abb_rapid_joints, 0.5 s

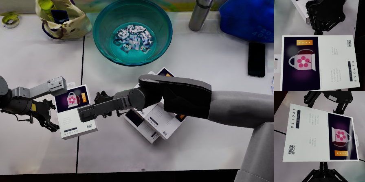R joints 94 27 -103 -104 53 28 24, 371 133 201, 11 65 -75, 92 23 33, 0. L joints -129 78 131 -111 -37 41 -73, 334 266 206, -4 -35 -94, -96 -25 14, 70. Camera 147 -9 1021, 32 -1 -95, -2 -100 0
T_ROB_R: MoveAbsJ [94.4,27.1,-102.7,-104.4,52.8,28.4,23.9], vmax, fine, tool0;
T_ROB_R: g_MoveTo 0.0;
T_ROB_L: MoveAbsJ [-129.0,78.1,131.1,-111.0,-37.3,41.4,-73.5], vmax, fine, tool0;
T_ROB_L: g_MoveTo 70.1;

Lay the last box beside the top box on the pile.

T_ROB_R: MoveAbsJ [97.5,29.7,-104.3,-105.5,49.7,25.0,30.0], vmax, fine, tool0;
T_ROB_L: MoveAbsJ [-127.7,77.7,128.9,-116.5,-45.1,48.4,-64.8], vmax, fine, tool0;
T_ROB_L: g_MoveTo 70.3;
